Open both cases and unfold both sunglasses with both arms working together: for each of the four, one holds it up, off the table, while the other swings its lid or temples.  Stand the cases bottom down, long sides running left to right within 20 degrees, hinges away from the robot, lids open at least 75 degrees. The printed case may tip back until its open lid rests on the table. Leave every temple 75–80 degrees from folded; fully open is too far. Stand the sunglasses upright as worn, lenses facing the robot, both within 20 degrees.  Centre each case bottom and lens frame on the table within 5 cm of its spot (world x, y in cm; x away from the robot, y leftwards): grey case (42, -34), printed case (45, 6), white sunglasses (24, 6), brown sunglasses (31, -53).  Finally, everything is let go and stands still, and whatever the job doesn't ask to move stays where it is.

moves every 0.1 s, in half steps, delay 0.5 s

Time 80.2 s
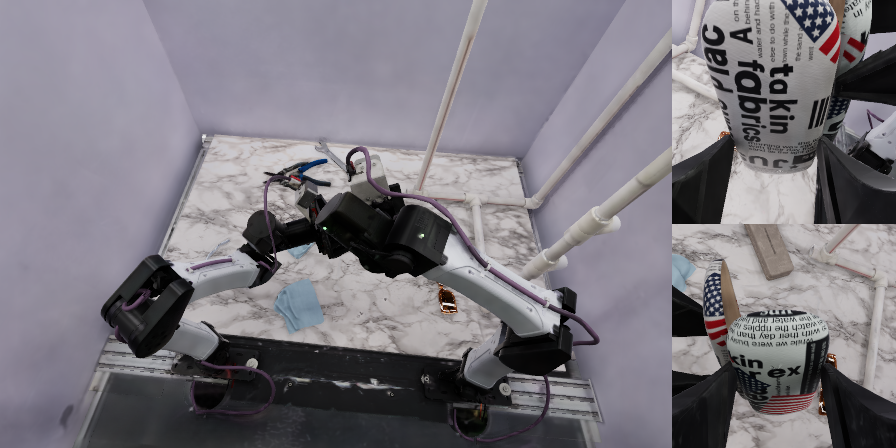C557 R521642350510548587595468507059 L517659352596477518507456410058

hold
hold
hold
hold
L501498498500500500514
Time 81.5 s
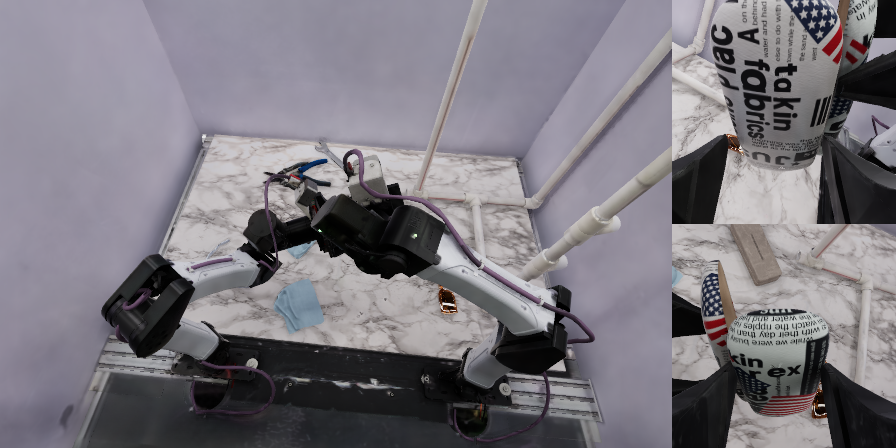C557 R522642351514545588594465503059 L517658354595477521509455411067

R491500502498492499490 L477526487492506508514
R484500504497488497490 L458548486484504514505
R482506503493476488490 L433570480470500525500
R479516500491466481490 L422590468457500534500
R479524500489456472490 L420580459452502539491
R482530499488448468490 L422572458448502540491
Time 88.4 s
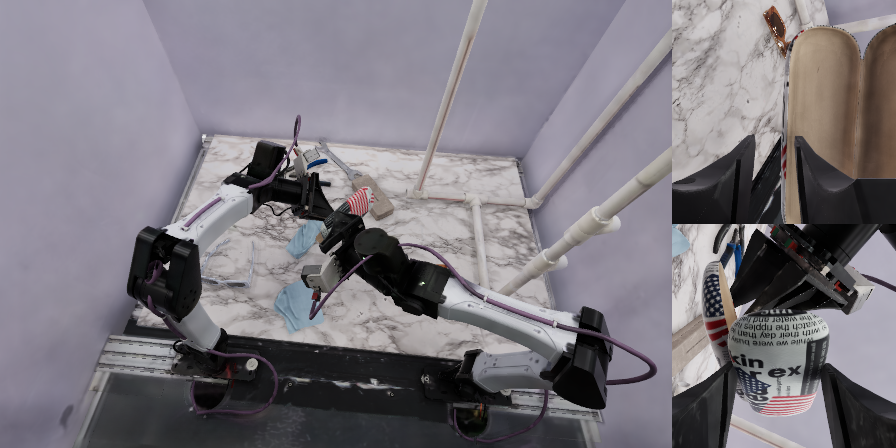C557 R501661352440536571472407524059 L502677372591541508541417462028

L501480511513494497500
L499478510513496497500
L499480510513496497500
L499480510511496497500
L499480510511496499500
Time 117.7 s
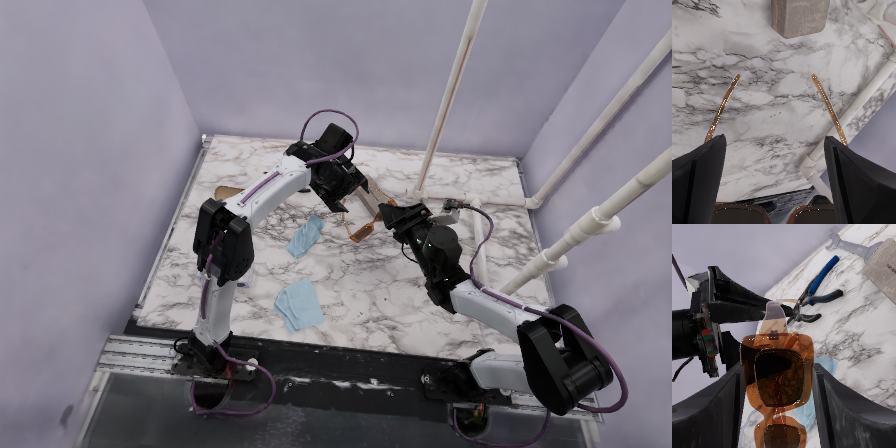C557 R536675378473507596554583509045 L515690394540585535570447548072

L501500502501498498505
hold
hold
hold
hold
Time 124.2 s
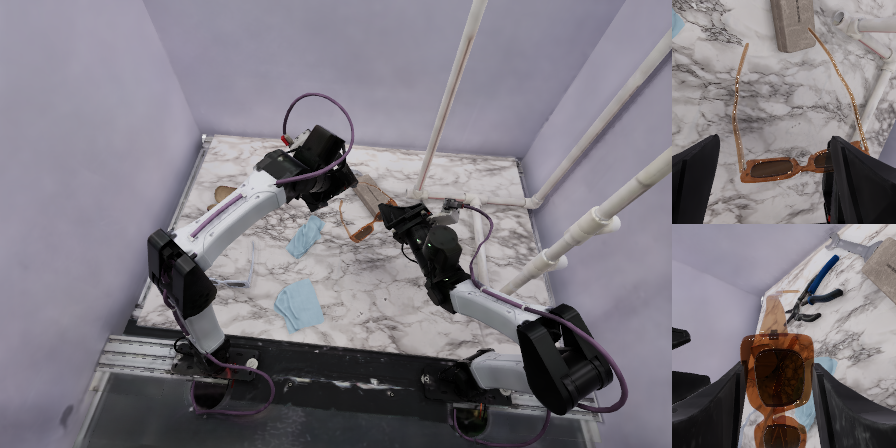C557 R536675378473507596554583509045 L503669384530572563582447522077

L544468469602596497486
L535470478593580494492
L542466484574556489494
L551472487558540487500
L557502491536526489500
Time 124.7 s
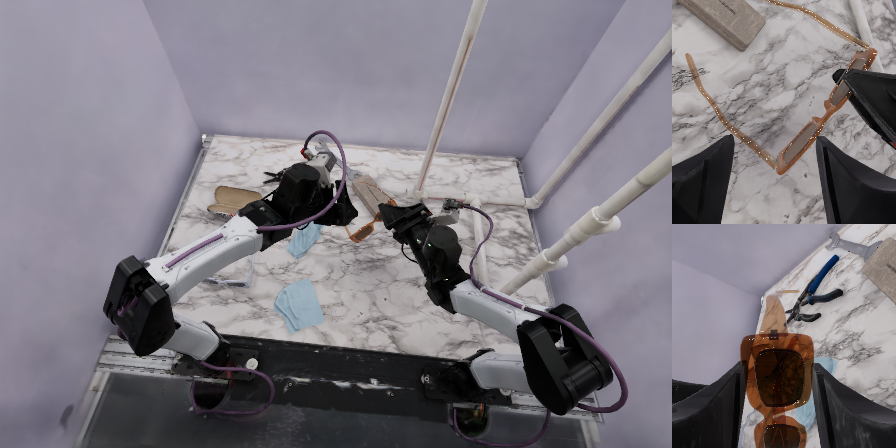C557 R536675378473507596554583509045 L509674375567544560574456450055

L558532491522520494500
L548530490514516495500
L534516497512510495500
L520486501513506491500
L513472504515506490500
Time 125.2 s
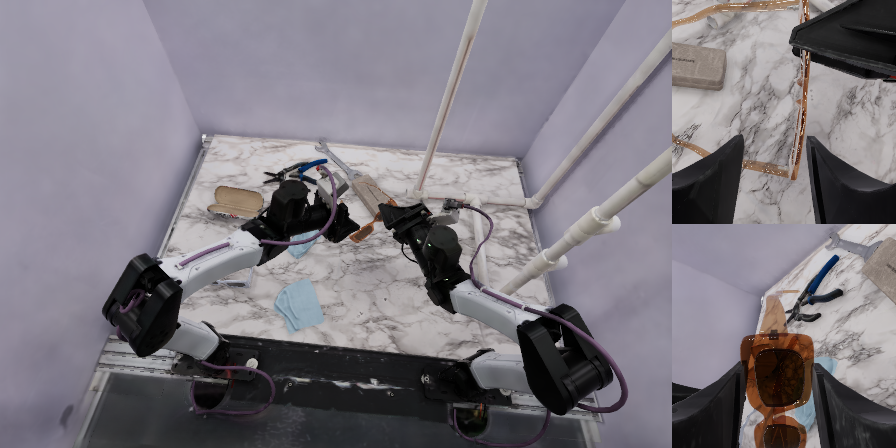C557 R536675378473507596554583509045 L515677371586526544549481415044

L508472502513504491500
L506478502510504492500
L506480500510504492500
L506480500510504492500
L506482500510504494500
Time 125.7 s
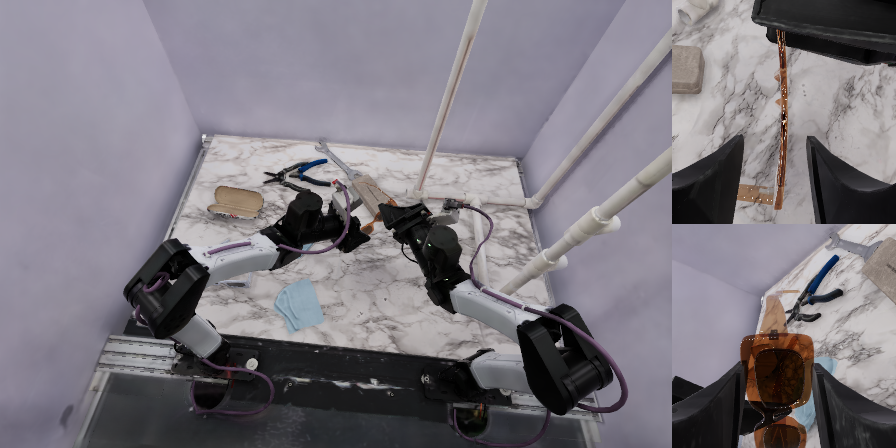C557 R536675378473507596554583509045 L522686369588527539544484412044

L504486499507504496500
L502490499
L503494497
L501498496
hold
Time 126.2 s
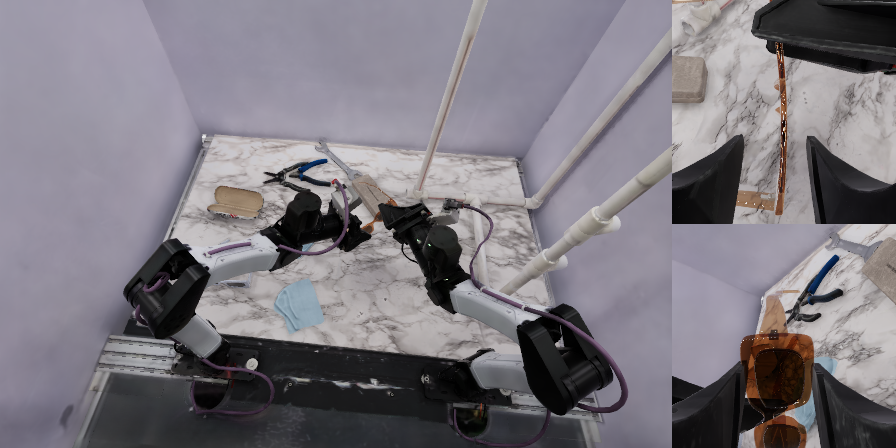C557 R536675378473507596554583509045 L523684370589523539543486411044

hold
hold
hold
L501502498498500501489
L501500498498500501489
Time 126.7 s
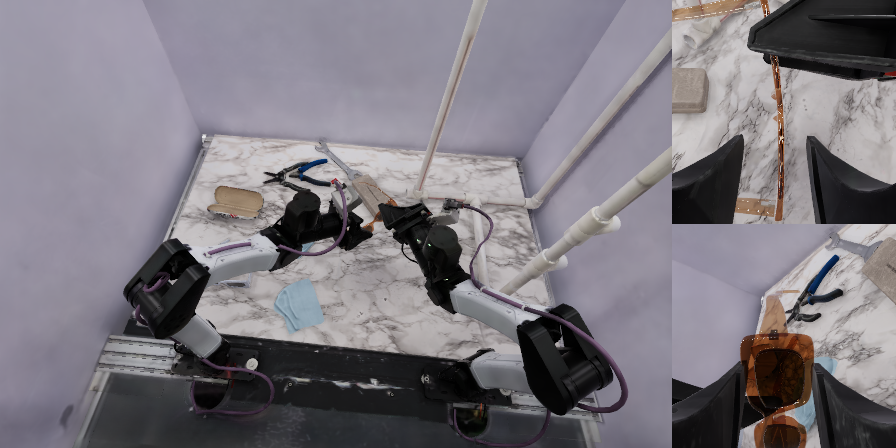C557 R536675378473507596554583509045 L523683370590521539542487410044

L501500496498500501482
L501500496498500501489
L501500496498498499468
L499500498498498499475
L499500498498498499485
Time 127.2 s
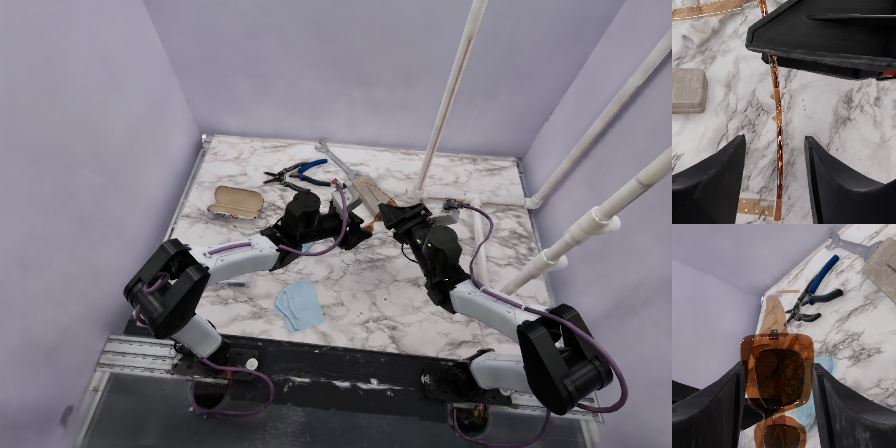C557 R536675378473507596554583509045 L523683369590521538541487410038

hold
hold
hold
hold
hold
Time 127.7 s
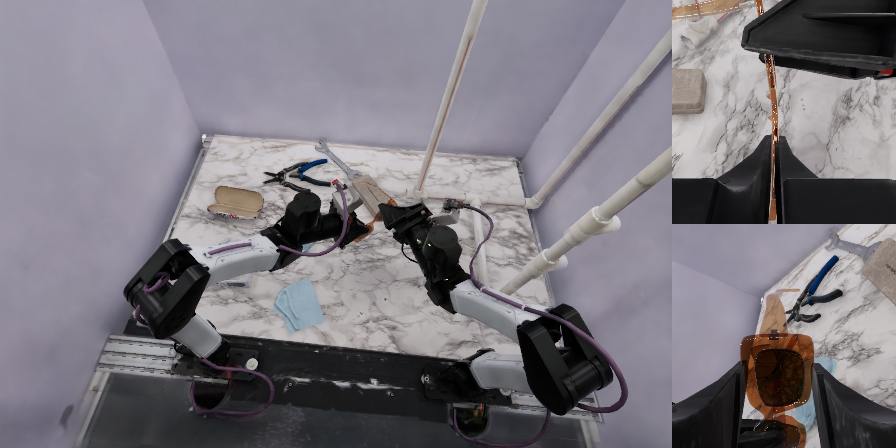C557 R536675378473507596554583509045 L524683369590521538541488410004

hold
hold
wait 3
R500500500500500500514
R502500501500500500508
R500500500500500500507
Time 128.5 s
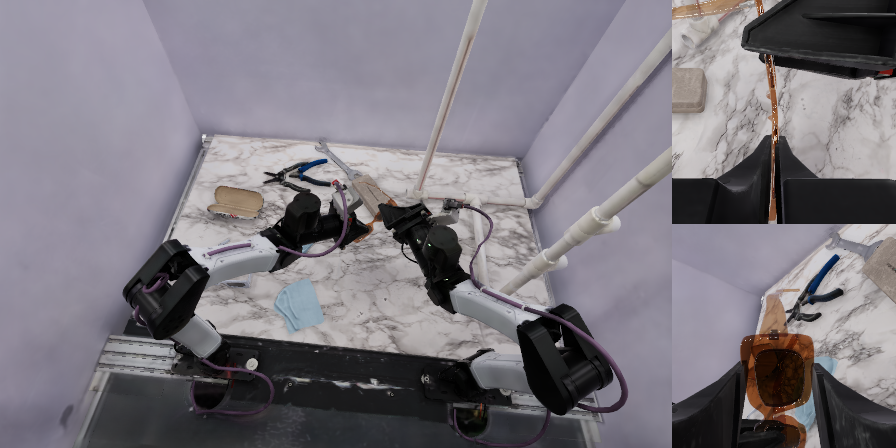C557 R536675378473507596554583509045 L523683369590521538542488410004

hold
L501496502
L501496502
L501496502
R509520484491498493512 L501496502
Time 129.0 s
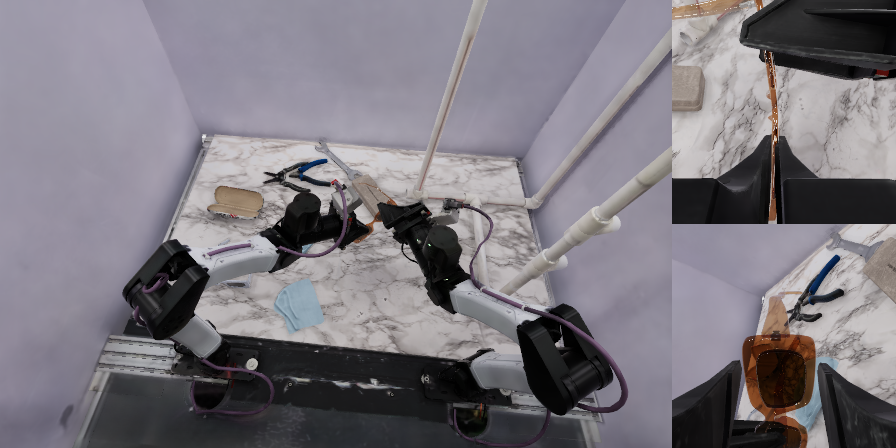C557 R536674378473506596554584510053 L523683368590522539542485411004

R515536469484498489512 L501496502
R540532438484498477511 L500508500504504507496
R559526415482498466500 L497520497501504513496
R585488409490502452500 L519538497501512527496
R604462415496506439500 L544548500500520537496
R613458413495510426500 L588558503501534548496
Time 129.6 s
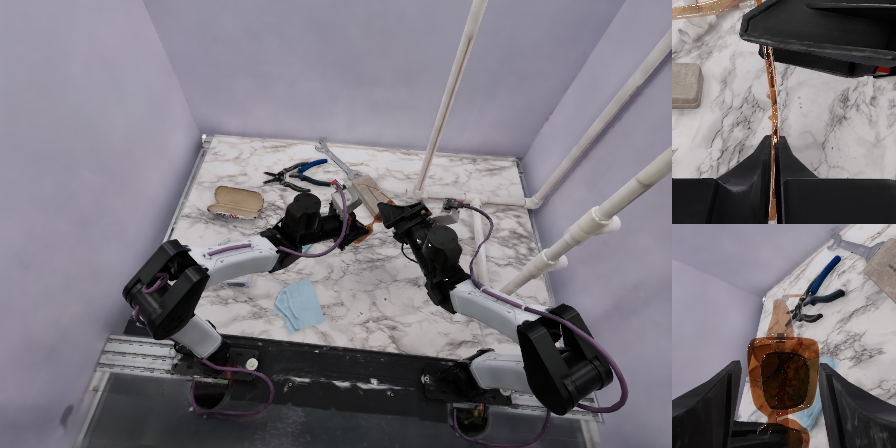C557 R536674378473507596554583509059 L523683368590522539542485411004

R614454409496510418500 L616574499503544559496
R612450400496512408500 L624596480501552565496
R613456392494512401500 L616610463502558569496
R609448399495518399500 L606612446503560563496
R606444409492524400500 L601608441505562557496
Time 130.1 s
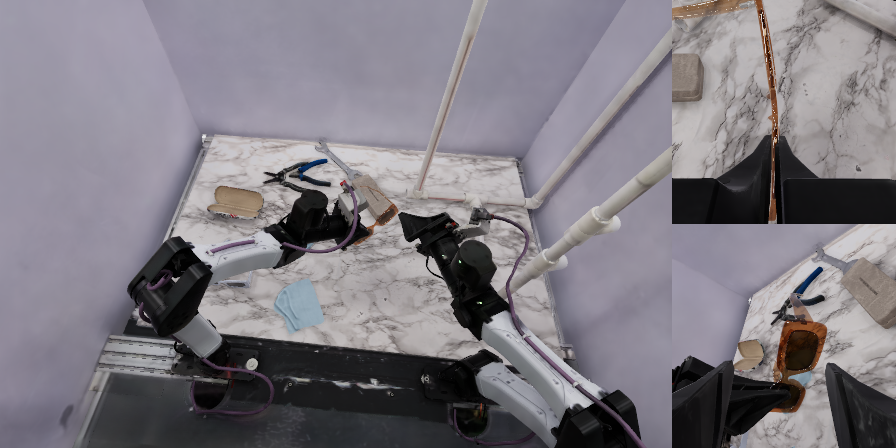C557 R549664363478506597567574510066 L526687369588531535539491408004

R583458433490522416500 L582604442504552545496
R561468450489518433500 L566600448503544534496
R530498473485508456500 L525596461497528524496
R512514487485500473500 L503588476495516517496
R502518494488498484500 L488568491495508511496
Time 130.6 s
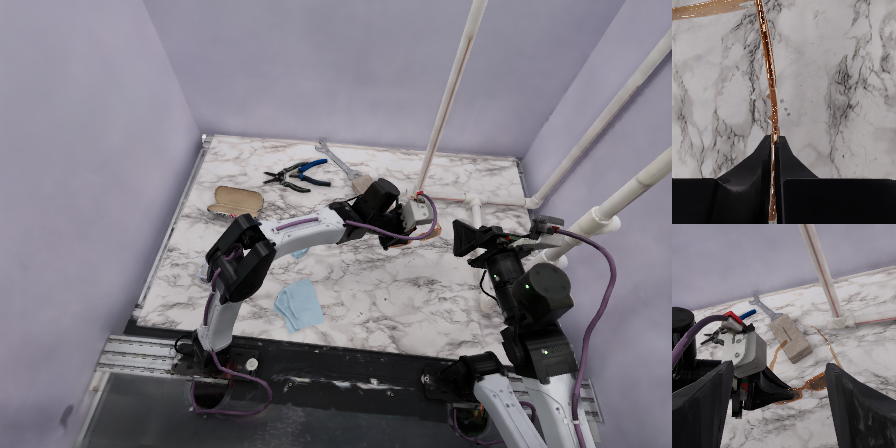C557 R574639343498498600595530502066 L557701366579561508506506400004

R501516498489498489500 L489554495494504507496
R499512498491496493500 L491552495495504505496
R499510498493498494500 L493550496493502504496
R498508499495496496500 L496542499495502503496
R496504501 L498534499
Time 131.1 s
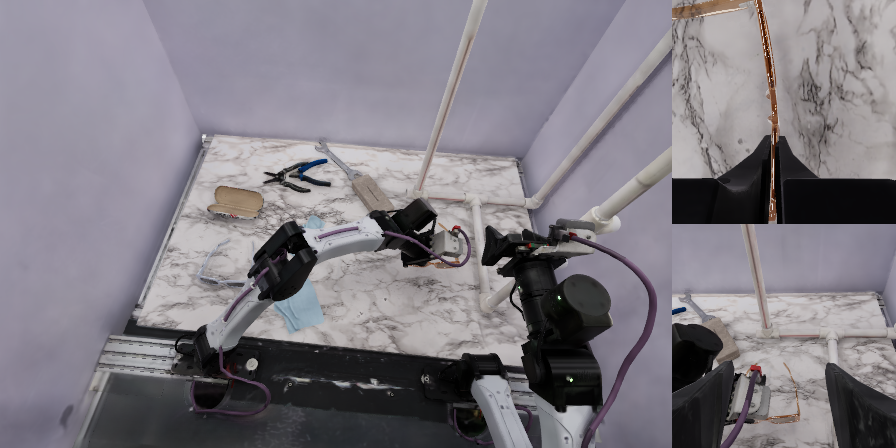C557 R581634337507499600600505493066 L566715358570571496487508401004

L498530499
L498528499
L498530499
L498526499
L498520499
